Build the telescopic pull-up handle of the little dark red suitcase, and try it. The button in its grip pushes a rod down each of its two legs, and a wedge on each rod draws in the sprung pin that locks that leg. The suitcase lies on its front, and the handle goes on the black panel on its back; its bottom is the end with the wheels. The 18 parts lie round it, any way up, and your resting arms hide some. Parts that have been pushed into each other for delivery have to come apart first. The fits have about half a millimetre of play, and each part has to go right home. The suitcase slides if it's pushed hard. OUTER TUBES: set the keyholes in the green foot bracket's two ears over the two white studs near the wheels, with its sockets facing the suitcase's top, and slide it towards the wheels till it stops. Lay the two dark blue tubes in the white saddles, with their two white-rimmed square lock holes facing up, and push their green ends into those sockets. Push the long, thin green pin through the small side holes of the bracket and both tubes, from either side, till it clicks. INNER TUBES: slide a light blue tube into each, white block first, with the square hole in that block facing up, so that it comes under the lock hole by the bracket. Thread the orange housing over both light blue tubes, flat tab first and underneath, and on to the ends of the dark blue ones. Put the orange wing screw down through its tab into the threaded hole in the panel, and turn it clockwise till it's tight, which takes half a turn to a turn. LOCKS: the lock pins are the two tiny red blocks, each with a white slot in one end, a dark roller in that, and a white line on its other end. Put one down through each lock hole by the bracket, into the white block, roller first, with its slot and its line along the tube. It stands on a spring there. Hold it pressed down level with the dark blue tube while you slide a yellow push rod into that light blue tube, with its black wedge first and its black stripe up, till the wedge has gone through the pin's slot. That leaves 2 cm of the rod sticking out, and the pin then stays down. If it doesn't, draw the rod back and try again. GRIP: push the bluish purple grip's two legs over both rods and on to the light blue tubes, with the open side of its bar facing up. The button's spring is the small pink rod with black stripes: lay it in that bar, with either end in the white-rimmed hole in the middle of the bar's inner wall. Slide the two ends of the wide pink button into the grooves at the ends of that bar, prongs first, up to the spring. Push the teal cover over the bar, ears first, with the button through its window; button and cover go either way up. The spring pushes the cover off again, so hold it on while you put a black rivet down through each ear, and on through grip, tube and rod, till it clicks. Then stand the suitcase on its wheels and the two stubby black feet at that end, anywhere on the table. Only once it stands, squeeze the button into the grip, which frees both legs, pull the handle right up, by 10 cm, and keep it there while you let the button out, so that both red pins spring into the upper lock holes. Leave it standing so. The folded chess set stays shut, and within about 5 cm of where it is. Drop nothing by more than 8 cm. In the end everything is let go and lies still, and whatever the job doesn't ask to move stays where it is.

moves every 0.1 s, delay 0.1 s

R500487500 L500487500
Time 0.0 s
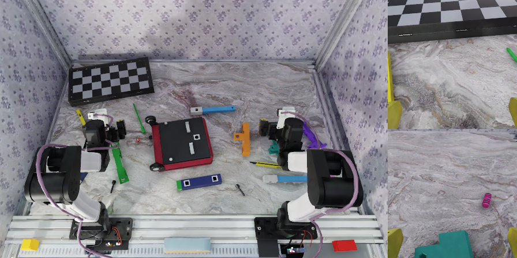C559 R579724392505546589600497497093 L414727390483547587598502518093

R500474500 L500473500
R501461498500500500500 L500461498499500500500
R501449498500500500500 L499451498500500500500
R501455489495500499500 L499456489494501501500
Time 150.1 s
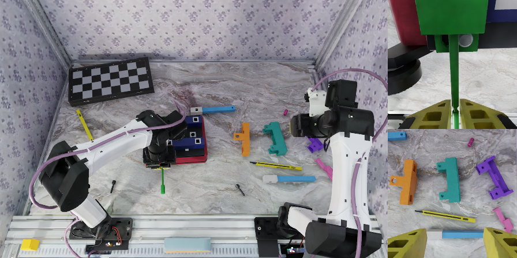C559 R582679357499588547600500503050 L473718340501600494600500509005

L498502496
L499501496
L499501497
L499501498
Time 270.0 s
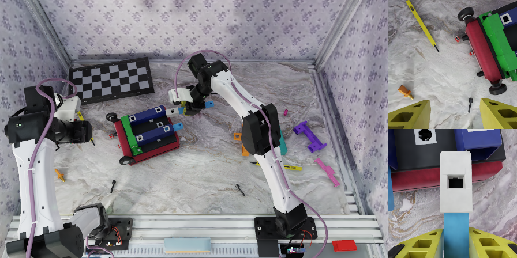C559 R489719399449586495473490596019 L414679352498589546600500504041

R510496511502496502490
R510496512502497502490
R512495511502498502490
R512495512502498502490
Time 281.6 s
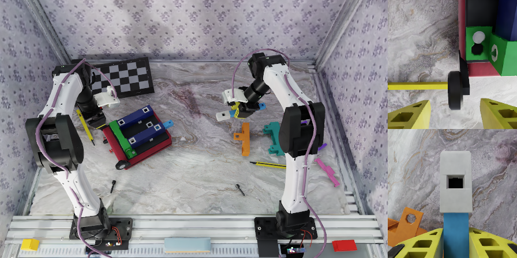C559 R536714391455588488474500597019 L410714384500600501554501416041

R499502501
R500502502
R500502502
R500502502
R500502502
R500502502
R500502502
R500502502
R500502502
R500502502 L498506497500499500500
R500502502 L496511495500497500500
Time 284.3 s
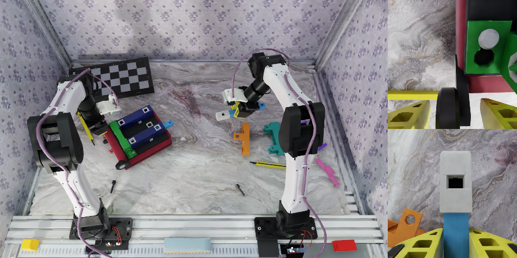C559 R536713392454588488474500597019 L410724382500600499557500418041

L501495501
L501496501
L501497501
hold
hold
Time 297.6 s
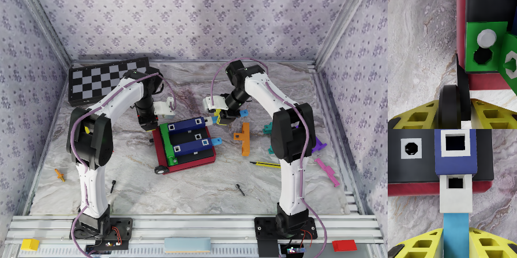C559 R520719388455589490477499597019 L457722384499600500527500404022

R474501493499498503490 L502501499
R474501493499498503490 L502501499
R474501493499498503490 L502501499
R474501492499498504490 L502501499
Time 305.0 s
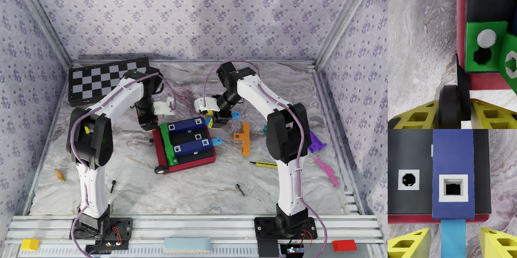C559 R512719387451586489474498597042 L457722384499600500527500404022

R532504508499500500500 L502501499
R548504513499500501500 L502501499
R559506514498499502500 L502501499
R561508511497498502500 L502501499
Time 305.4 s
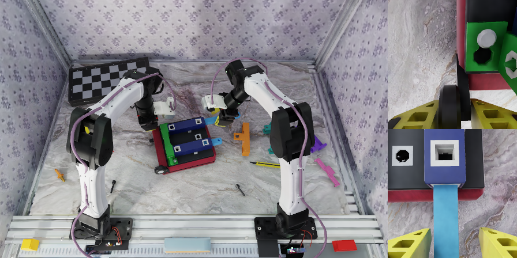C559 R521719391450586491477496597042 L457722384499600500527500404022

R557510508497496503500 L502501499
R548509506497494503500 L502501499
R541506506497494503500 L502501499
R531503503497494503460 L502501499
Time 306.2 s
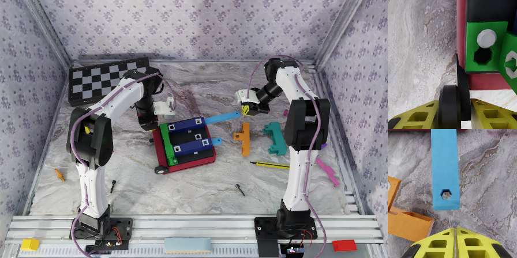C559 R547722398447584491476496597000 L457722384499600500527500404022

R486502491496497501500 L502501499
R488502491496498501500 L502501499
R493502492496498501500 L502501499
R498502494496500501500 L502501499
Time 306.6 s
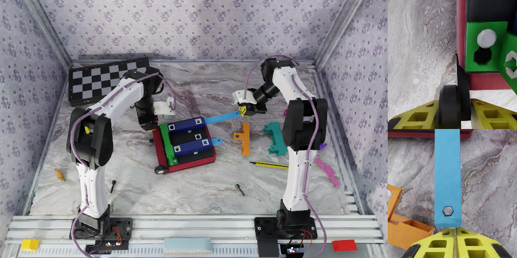C559 R543722397446584489473496596000 L457722384499600500527500404022

R500502495497500500500 L502501499
R500502495497500500500 L502501499
R500502494496500500500 L502501499
R500502495497500500500 L502501499
R500502495497500500500 L502501499
R500502495497500500500 L502501499
R500502496 L502501499
R500502496 L502501499
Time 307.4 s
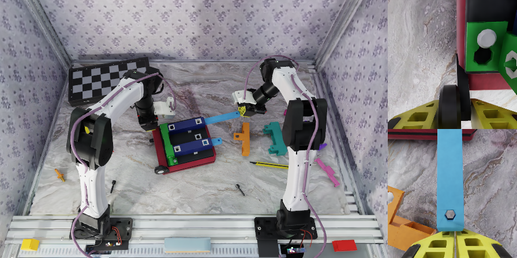C559 R543722396446583488473497596000 L457722384499600500527500404022

R500502498 L502501499
R500502499 L502501499
L502501499
L502501499
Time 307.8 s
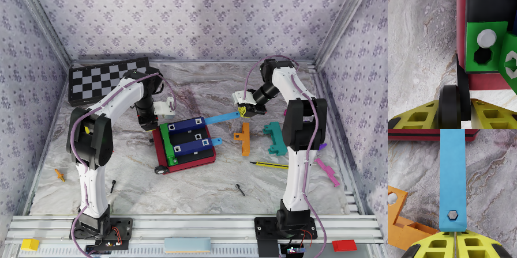C559 R543722396446583487473498596000 L457722384499600500527500404022

L502501499
L502501499
L502501499
L502501499
R495499500 L502501499
R491499498 L502501499
R486499497 L502501499
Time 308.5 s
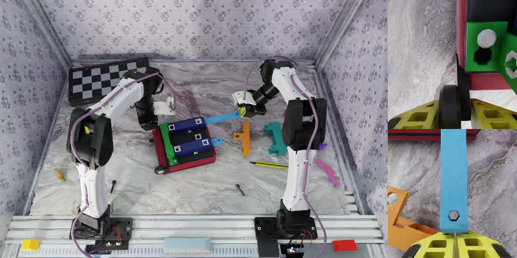C559 R543723395446583486473499596000 L457722384499600500527500404022

R482498496 L502501499
R479495498 L502501499
R478493500504501501500 L502501499
R484491504505501501500 L502501499
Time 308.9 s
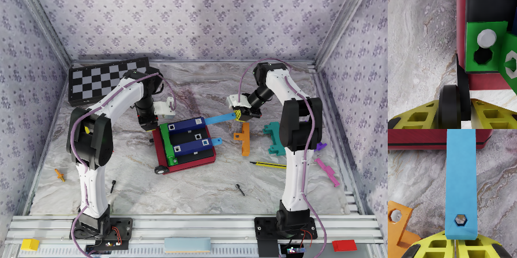C559 R538725392447583481472504596000 L457722384499600500527500404022

R491488507506501501500 L502501499
R496486509507501501500 L502501499
R497486509508501501500 L502501499
R497487509508501501500 L502501499
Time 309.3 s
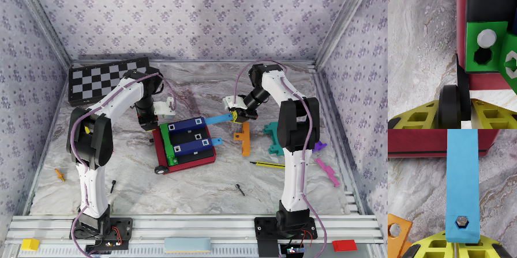C559 R536726391447583480473505596000 L457722384499600500527500404022

R497487509508501501500 L502501499
R498487507507500501500 L502501499
R498487504506500501500 L502501499
R499491502504500501500 L502501499
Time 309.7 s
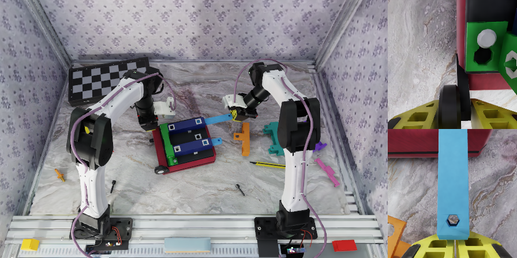C559 R535723393446583485474500596000 L457722384499600500527500404022

R499496500 L502501499
L502501499
R500502499 L502501499
L502501499
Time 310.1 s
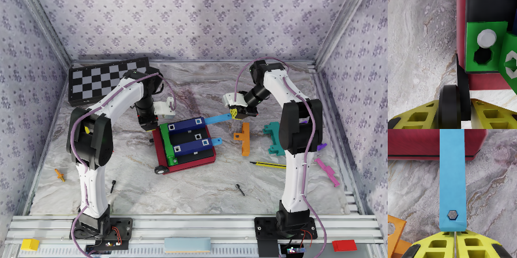C559 R535722394446583487474498596000 L457722384499600500527500404022

L502501499
L502501499
L502501499
L502501499
L502501499
R494501498 L502501499
R488502496 L502501499
R483501495 L502501499
R481500496 L502501499
R483497499 L502501499
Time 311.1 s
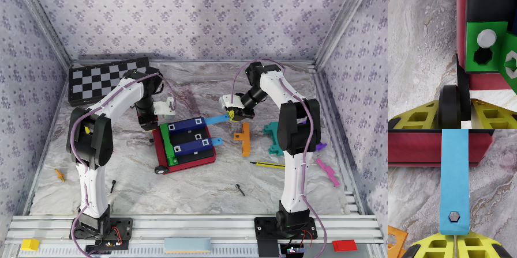C559 R532723392446583485473500596000 L457722384499600500527500404022

R485495500 L502501499
R491494502 L502501499
R495493503 L502501499
R499494504 L502501499
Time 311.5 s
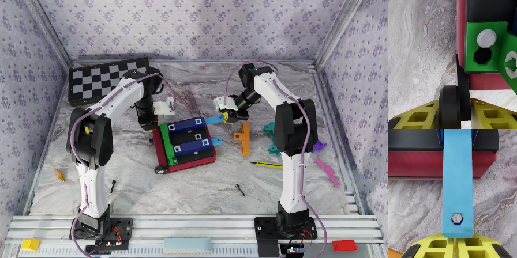C559 R527724390446583484473501596000 L457722384499600500527500404022

R500494504 L502501499
R500494503 L502501499
R500494503 L502501499
R500495503 L502501499
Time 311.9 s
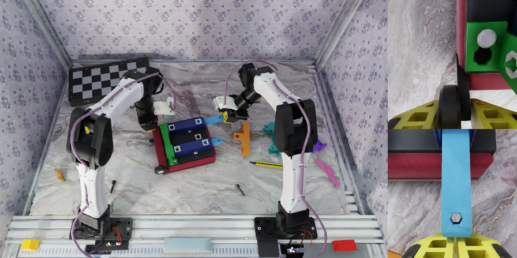C559 R527723391446583485473500596000 L457722384499600500527500404022

R501497502 L502501499
L502501499
L502501499
L502501499
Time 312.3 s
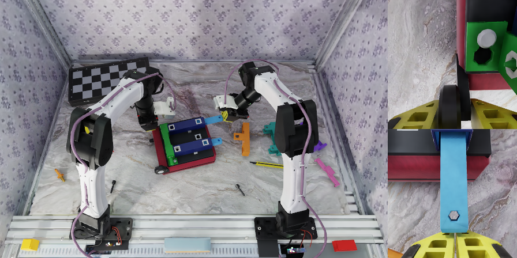C559 R527722391446583487474498596000 L457722384499600500527500404022

L502501499
L502501499
R494500498 L502501499
R487500496 L502501499
R481500495 L502501499
R476500494 L502501499
R479499495500500500500 L502501499
R484499496500500501500 L502501499
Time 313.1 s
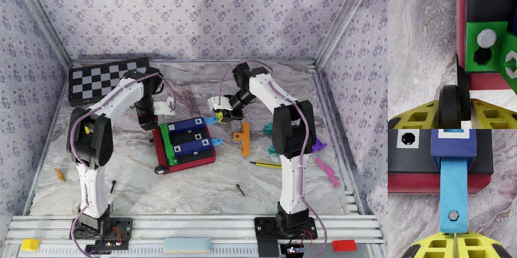C559 R520722389446583486472499596000 L457722384499600500527500404022

R491499499 L502501499
R496499500 L502501499
R496499500 L502501499
R496499499 L502501499
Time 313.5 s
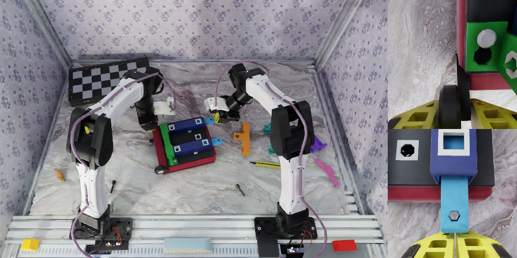C559 R519722389446583486473499596000 L457722384499600500527500404022

R496499500 L502501499
R496499499 L502501499
R496499499 L502501499
R496499499 L502501499
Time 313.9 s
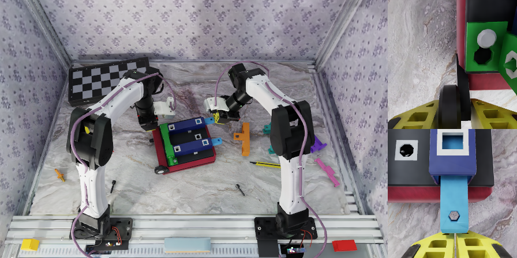C559 R519722389446583486474499596000 L457722384499600500527500404022

R497499499 L502501499
R497499499 L502501499
R497499499 L502501499
R497499499 L502501499
R497499499 L502501499
R505492502 L494501498
R514486504500500500500 L487501496500502500490
R516478504 L483501495
R517472504 L479501494
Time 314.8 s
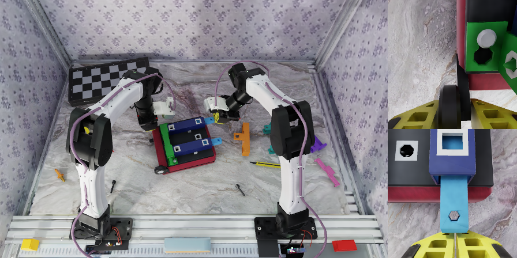C559 R518720389445582486473498596000 L457722384501600501527500404022

R516478503 L480501496500503502490
R517487501 L482500496500503503490
R517495500498502498500 L483500496500503504490
R517498501498502498500 L483500496499503505490
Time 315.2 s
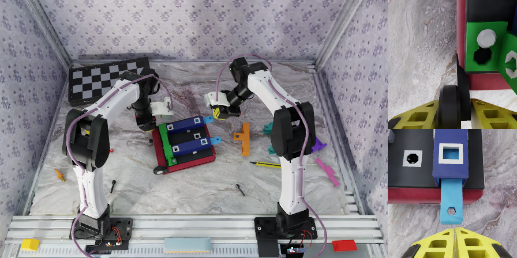C559 R518715389444582487472497596000 L456723384504600501527500404022

R517499502499502498500 L483500496499503505490
R517499502499502497500 L483500496499503505490
R514499502 L483500496499503505490
R509499501 L483500496499503505490
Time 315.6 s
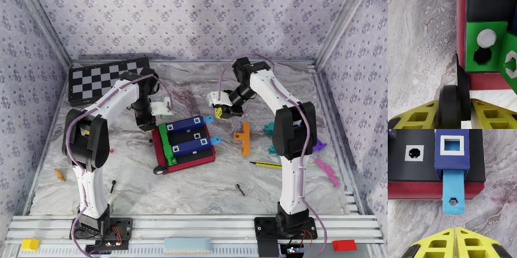C559 R522715390444582486474498597000 L456723384504600502527500404022

R504499501 L483500496499503505490
R502499502 L483500496499503505490
R502500502 L483500496499503505490
R501501502 L483500496499503505490
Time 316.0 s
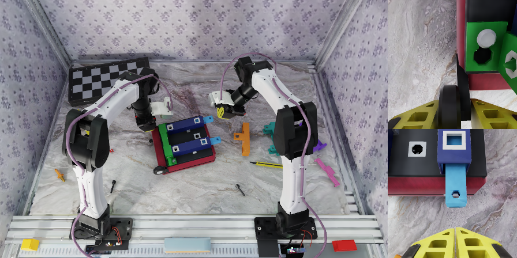C559 R522715389445582486474498596000 L456723384504600502527500404022

L483500496499503505490
L483500496499503505490
L483500496499503505490
L483500496499503505490
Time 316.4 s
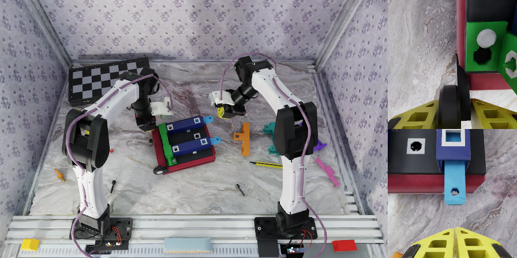C559 R523715390446583487474498596000 L456723384504600502527500404022

R503497498497508499540 L492500498500501503490
R507494496495516498540 L500500500500500500490
R511491495490528497540 L500500500500500500517
R515490496487538496520 L499500500500500500517
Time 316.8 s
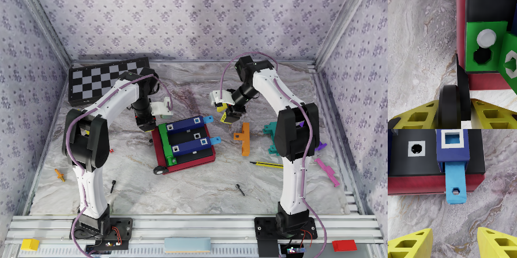C559 R523713389446583489480501598043 L457723384505600502527500404023

R516493499484544496512 L495500499500500503513
R516497501482548497500 L482501502501499507500
R514499501481549498500 L479501502500499509500
R514500502480550498500 L478501502500499509500
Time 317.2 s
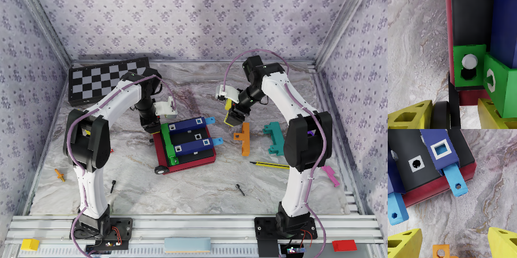C559 R528707386447585498519515597058 L462722384512599501525498403037

R513501503480550499500 L477488501500499509500
R513501503480551500500 L476475501500498509500
R513503502480551500500 L474463497501495508500
R512504502479551501500 L470456494502492507500
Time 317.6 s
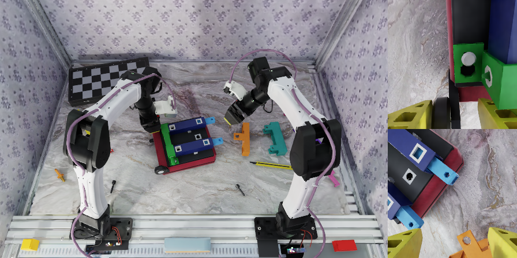C559 R533705383450587505564532570058 L462719384512599500526497403037

R512505503479550501500 L458457485505481505500
R512507503479550502500 L449454478509471503500
R511508502479550502500 L442453470511461501500
R511509501479550501500 L439457467511456500500
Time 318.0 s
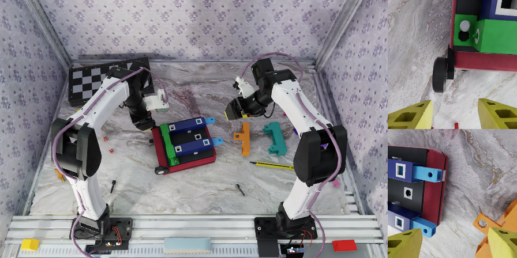C559 R536704382454588509587543526058 L452707377513599508545501411037

R510509502480550501500 L440462470512453499500
R510510502480550501500 L440465471512452498500
R509512500479550501500 L441465472512452497500
R508513500479550501500 L440464472513452497500
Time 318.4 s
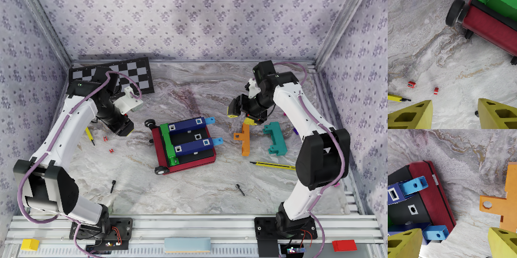C559 R538705380458590510587543477058 L437695366514596524580504440037

R508514499479550500500 L443466472512454497500
R508515498479550500500 L446470471511457497500
R509516497479550499500 L453475475509462497500
R509517495478550498500 L457479478508467498500
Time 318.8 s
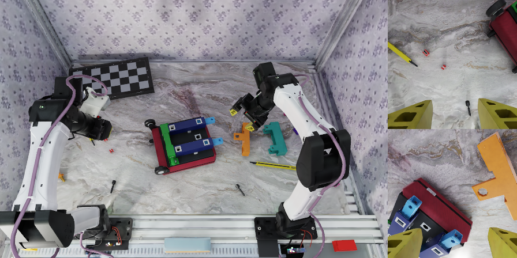C559 R540706379462592510569536437058 L425685358510592539596501474037

R508518494478550497500 L465485483505474500500
R508519493478550497500 L470488486504479501500
R507520491478547496500 L478492491503486503500
R506522489478544496500 L482493495503490505500
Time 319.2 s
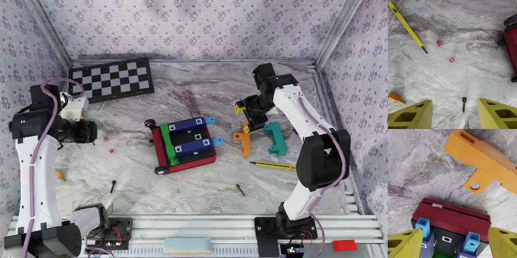C559 R541708379466594510533522408058 L418681352506589544600495496037

R504525490481537495500 L485494498502493506500
R503528492483531495500 L485495498502493507500
R502534493486521495500 L485495499502494507500
R501539495489514496500 L484494499502494507500
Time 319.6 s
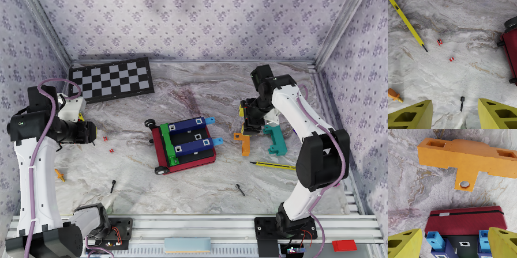C559 R542709377470595508499508400058 L417681352506589545600494499037

R501537497492508496500 L485495499502495508500
R500531500494505496500 L486495500502495507500
R500525502496503497500 L489496501502496506500
R500522502497503497500 L492497502501498504500
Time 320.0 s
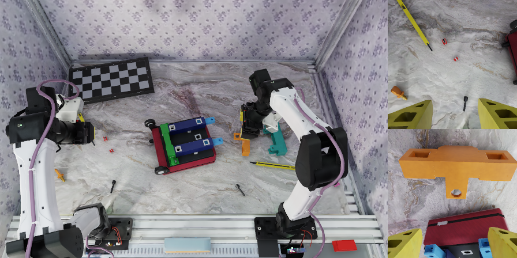C559 R542713376471596505494504400058 L416680351502589546600497502037

R500522502496502497500 L495497503501499503500
R500522501496502497500 L497497503
R500519500496502497500 L499497503
R501512499498501498500 L500497504
